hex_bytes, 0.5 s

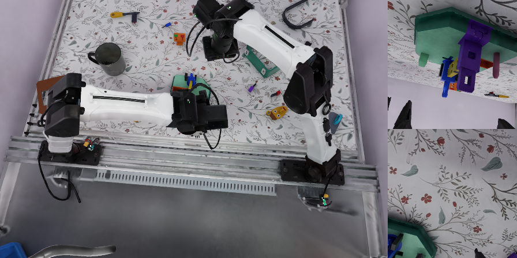R 82 738 495, -1 97 22, 99 -2 16, 42. L -10 731 338, 1 71 70, -97 18 -16, 71. Camera 854, 0 95 31, 100 -1 0

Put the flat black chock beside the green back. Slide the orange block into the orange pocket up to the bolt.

945B6C7EE8538376778AE7417C28737E481B5193B0
